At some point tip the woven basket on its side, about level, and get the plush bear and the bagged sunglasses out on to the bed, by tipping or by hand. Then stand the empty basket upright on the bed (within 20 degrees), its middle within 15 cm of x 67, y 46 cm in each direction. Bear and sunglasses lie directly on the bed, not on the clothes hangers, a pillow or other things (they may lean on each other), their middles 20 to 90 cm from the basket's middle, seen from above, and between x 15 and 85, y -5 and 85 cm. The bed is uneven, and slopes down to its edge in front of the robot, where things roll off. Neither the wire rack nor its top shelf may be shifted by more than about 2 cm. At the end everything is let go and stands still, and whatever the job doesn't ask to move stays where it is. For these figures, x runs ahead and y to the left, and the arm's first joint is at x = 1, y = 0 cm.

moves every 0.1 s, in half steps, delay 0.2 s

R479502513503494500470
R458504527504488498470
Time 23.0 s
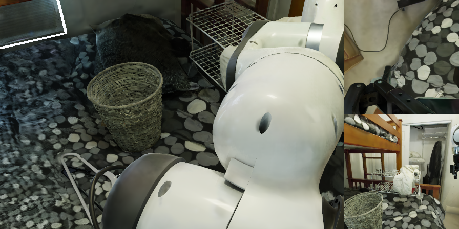C541 R576641383512598486415518550087e511564288

R435508540507482498473
R418508549508480500483
R411508551511478500492
R436504533510486498500
R437504532511486500500
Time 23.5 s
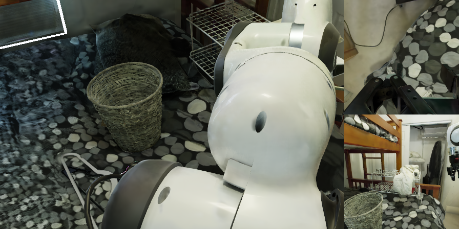C541 R566642391514598489410517541058e512564287

R435506535511486500500
R422506542513482501500
R439504530508486500500
R436506533508486500500
R432506537511486500500
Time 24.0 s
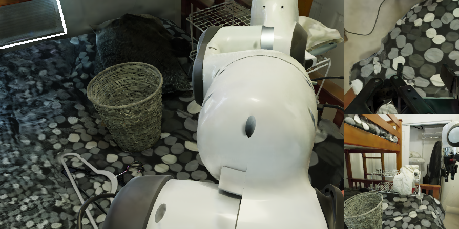C541 R554644398515599495406516531057e512564286

R422508545511482500500
R414510548511482500500
R411510551511480500500
R411512554511480500500
R413514555510480501500
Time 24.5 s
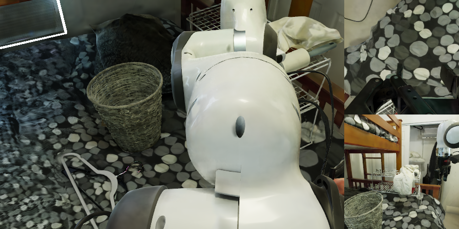C541 R541645405516599502403515520057e513564286

R414516556510482501500
R414516556510482501500
R413516558510480501500
R413514558509480503500
R411512559509480503500
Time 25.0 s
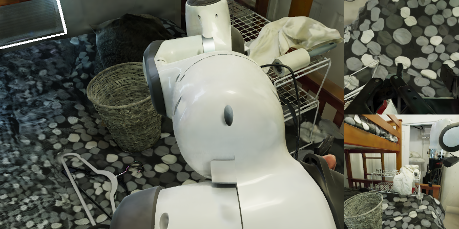C541 R525648415516598511401515507057e514563288

R411510562509480503500
R410510564509480503500
R410510564509480503500
R410510564507480501500
R410510564507480501500
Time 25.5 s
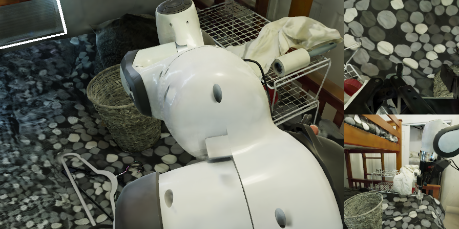C541 R509650424514597519401516493057e514562295

R410510566508480500500
R438506551506486500500
R439508553507486498500
R437508556507484498500
R424510560510482498500
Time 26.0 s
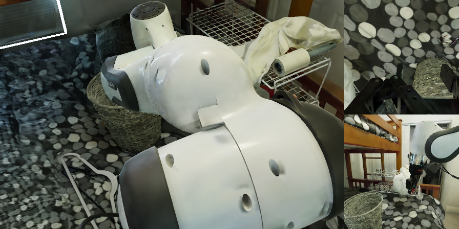C541 R495653432510596525403515482057e514561303

R414512565510480498500
R410514566510480498500
R410516566508480500500
R437510553506486500500
R437510553506486500500
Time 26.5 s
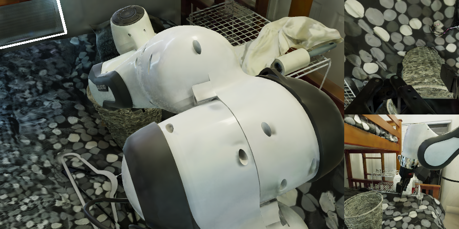C541 R480656441508594532406518470057e514560312

R432510557507484498500
R420512562510480498500
R409516565510480501500
R407520567510480501500
R407522569510480501500
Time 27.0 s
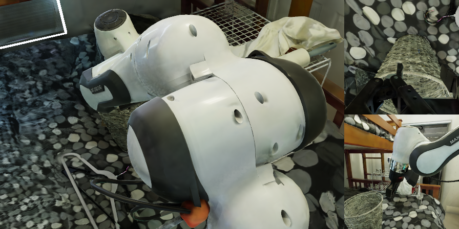C541 R468658449505593537411520460057e514561323

R432514554507486501500
R432516554506486503500
R428514556507484501500
R417516562508480500500
R409522565508480500500
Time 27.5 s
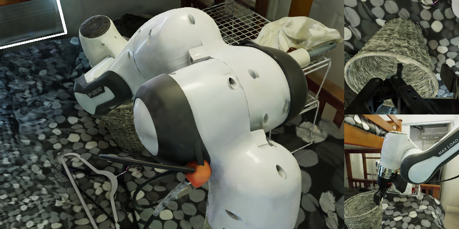C541 R456662457500591541416523451057e514564336

R406526568507482501500
R410526566509484503500
R431520556506490503500
R442518553506494503500
R452512548
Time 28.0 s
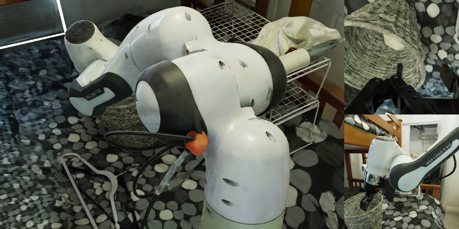C541 R441667465496590544423525442057e513570348

R456508544
R462508538
R468506534
R475506529
R481504526
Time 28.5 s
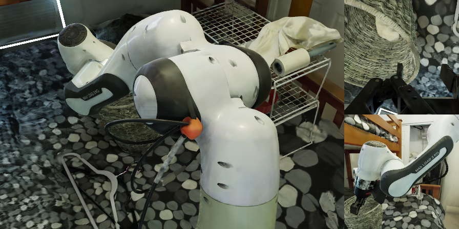C541 R433670470493589545424524440057e511574356

R482502525
R484502523
R484500523
R489500520
R495498517
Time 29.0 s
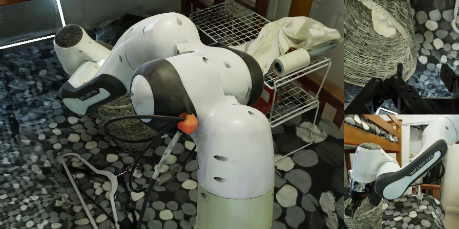C541 R430672472493589545424524440057e509577359

R499496516
R502494513
R502494513
R503494511
R500496508
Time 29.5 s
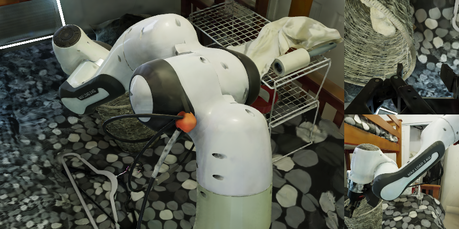C541 R429672473493589545424524440057e508578360

R499498507
hold
hold
hold
hold
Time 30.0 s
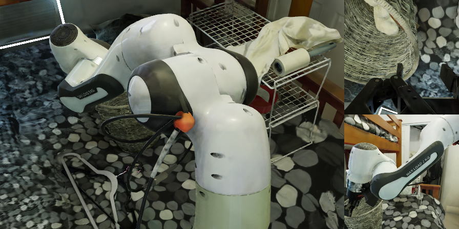C541 R429671474495589546423526441057e508579361

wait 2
R495518509500500497500
R488540522501500496500
R483564536501500493500
R479580546501500493500
R482572543501500493500
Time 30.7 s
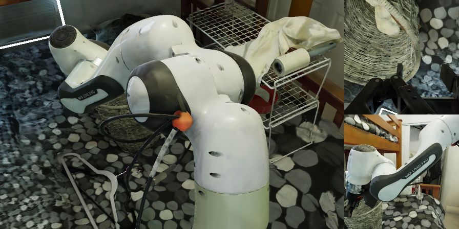C541 R429675476497588547424528442057e506581363

R484566543
R487554540
R488544536
R490536531
R492530526
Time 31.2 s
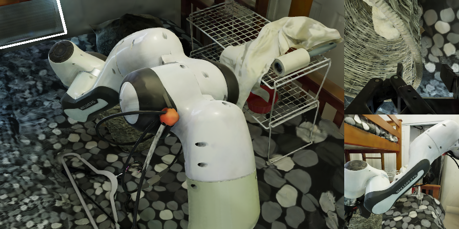C541 R427688482500588547425531442057e502590370

R492524520
R492520517
R493516516
R493516516
R493516516
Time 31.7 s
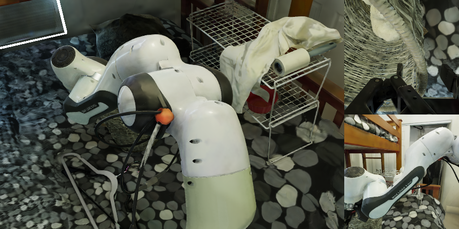C541 R427693485501588547425531442057e500594373

R493514513
R493510510
R493504507
R493500507
R493498504
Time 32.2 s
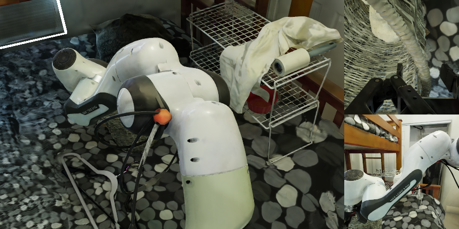C541 R426696487501589546425531442057e500597375

R494498503
R496500502
hold
hold
hold
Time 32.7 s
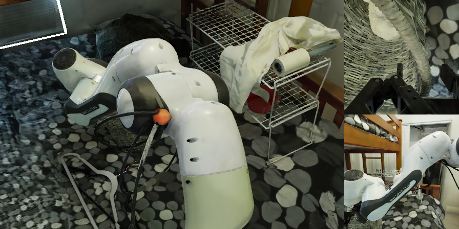C541 R426695488500588547425531442057e500597375

hold
hold
hold
R501500499500498500460
R501500499500498500460
R501500499500500500460
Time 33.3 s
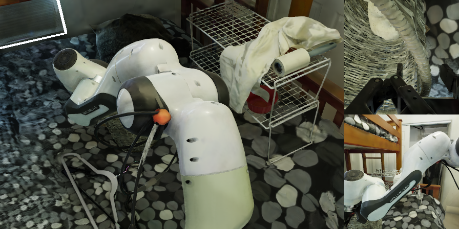C541 R426696488500588547425531442055e500597375

R501500499500500500460
R501500499500500500464
R501500499500500500474
R500500497500500500483
R500500497499500499489
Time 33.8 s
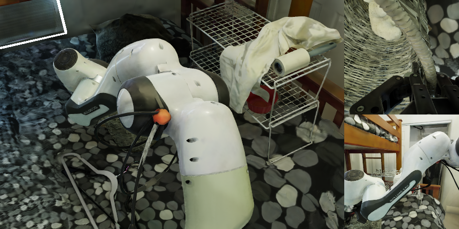C541 R426696488499588548425531442011e500597375

R500500497499500499489
R500500497499500499489
hold
hold
hold
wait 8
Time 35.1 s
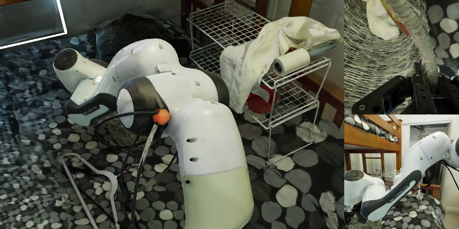C541 R426696488500588547425531442011e500597375

hold
hold
R503470500
R504442498500500503490
R513398495493502510490
R522356494491504516490
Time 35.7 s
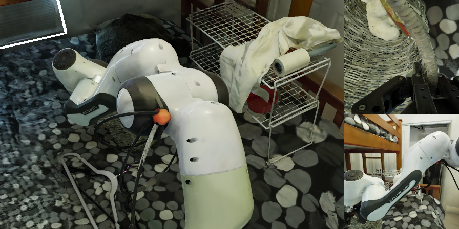C541 R425695487500589546424530442011e501596374

R548328487488506524490
R549358491493504519490
R563364477491506522490
R579382457485508527490
R593384439481510535490
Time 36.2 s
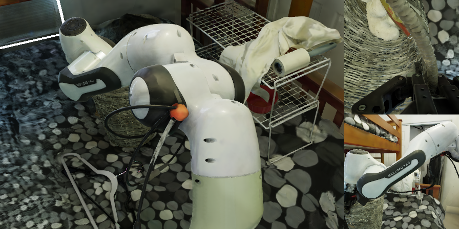C541 R428674485489592537419513443011e509588370

R604394436484512534490
R610408439488512530490
R599426445492512523490
R595440449492514526490
R595446452491516530490
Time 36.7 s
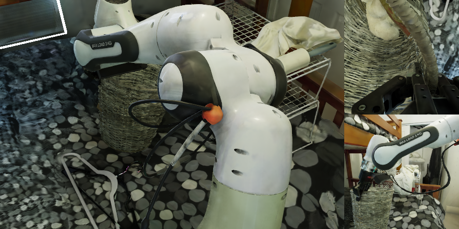C541 R441659475468592523416484449011e521576360

R581454466496514524490
R593460472495516526490
R598464472494518527490
R583468479496516521490
R594474482495518523490
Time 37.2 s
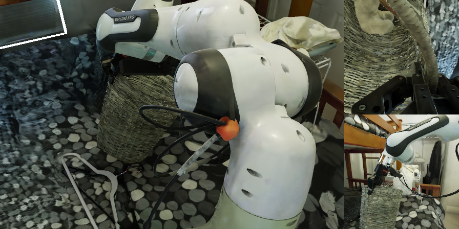C541 R452653466450585516419460456011e526569349

R598480480494518527490
R583482485496516521490
R591490484495518523490
R596496483492520526490
R579496486494518521490
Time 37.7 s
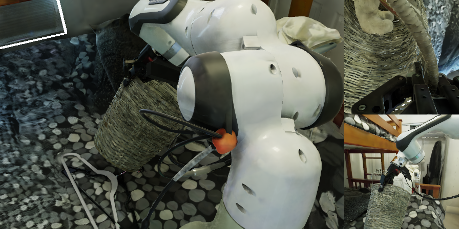C541 R464652461435575512427442465011e528566342

R590506486494520524490
R596512486492520529490
R585510489494520524490
R590520489494520527490
R590526489492520531490
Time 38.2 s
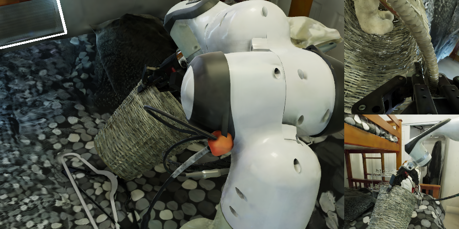C541 R475655456422562511438426474011e530565339

R578522491492518529490
R583528490491518533490
R587532492490520537490
R575524499491518533490
R582520497490520540490
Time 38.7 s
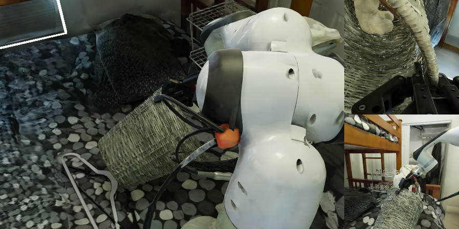C541 R487661451413548514450415482011e537566340

R586512496490520546490
R592500493490522551490
R599494491489522556490
R599492491490522557490
R597494493489522558490
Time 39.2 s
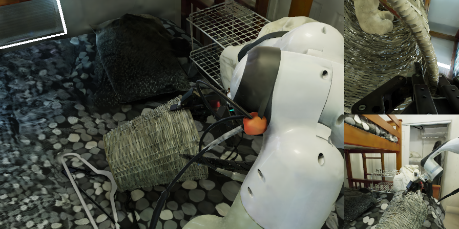C541 R499665447405526519472404491011e549571343

R595500493491522560490
R592506493491522560490
R586514496492520558490
R578516499493518554490
R571514503496516548490
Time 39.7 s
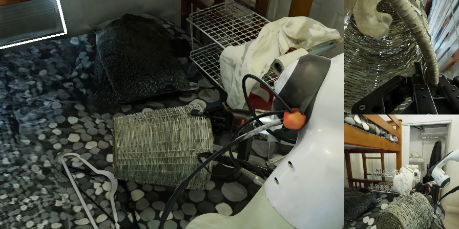C541 R513666443404497528502400497011e565580344

R553506508497512535490
R547504508497510530490
R541502509496508524490
R541502506496508524490
R540502504495508523490
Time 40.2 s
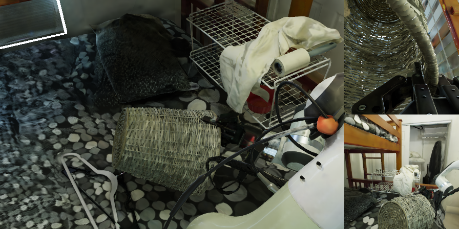C541 R520670442408479534521402497011e576590346

R540504502496508521490
R540506502496508521490
R540506502496508521490
R537506502496508519490
R531502502496506516490
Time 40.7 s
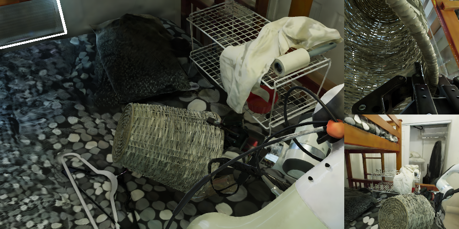C541 R524672442411471536529404496011e580595346

R527500501496504513490
R521496501496504510490
R520496499495504509490
R520496499496502507490
R520496499496502507490
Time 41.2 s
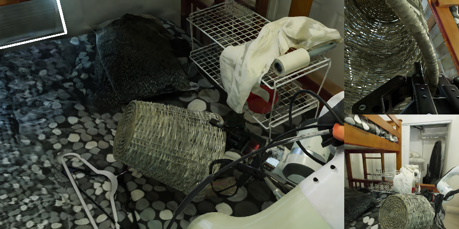C541 R525672443413468537533406496011e583598346

R517496499496502507490
R514498500495502506490
R508500500495500506490
hold
hold
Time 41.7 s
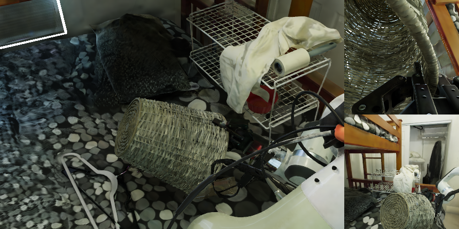C541 R528672442414466539535407496011e583598346

R496500502
hold
hold
hold
R471494508
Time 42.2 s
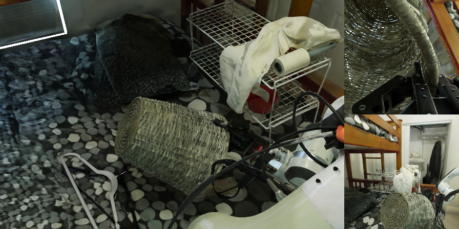C541 R528672442415465539537407497011e584599346

R444490516500500497490
R417484521
R399484523500500492490
R392486519500500489490
R418494508500502486490
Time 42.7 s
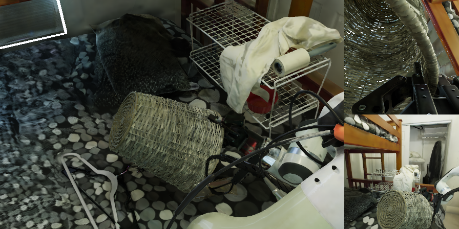C541 R520669446415463538540408498011e582598348

R424488505501500479490
R427482505502500472490
R420474510502500466490
R434480503502500469490
R424474505503496459490
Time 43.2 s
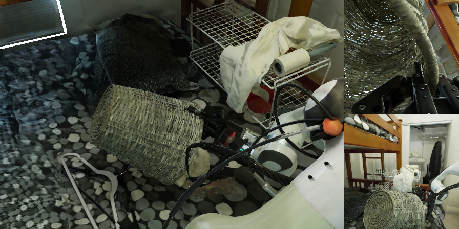C541 R506664450413466536536407499011e576593351

R417468507501492449490
R413464514502492442490
R409462518501490438490
R431474512501492446490
R438486513503492445490
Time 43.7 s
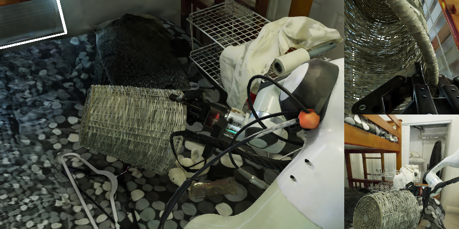C541 R491656454406484530516401497011e563582350

R445496520504494443490
R448510526507492440490
R447518527508490436490
R450520527511488436490
R453520530512490435490
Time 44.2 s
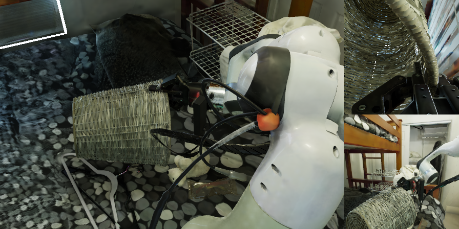C541 R477653457403511523488401495011e547572347

R458510530515490437490
R463502534516490436490
R467490535519490436490
R469480539521490437490
R467474541525490438490
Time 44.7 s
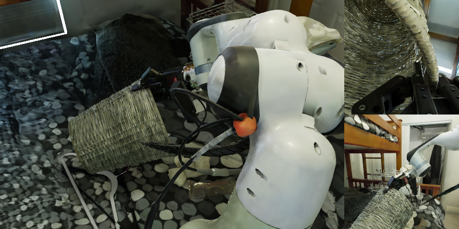C541 R465655460410542514457411487011e537570347

R469470542526490440490
R470472546528492441490
R472472548529492443490
R473476552532490442490
R472476556534490444490
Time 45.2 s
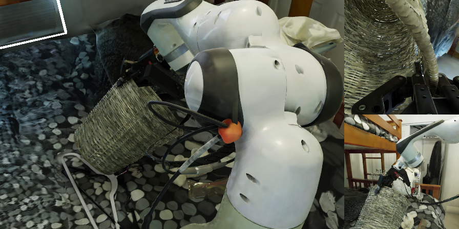C541 R454652463427568510432431474011e529569347

R469482559537488447490
R462484563537488449490
R458494568540486452490
R454502572540484455490
R450510577541482456490
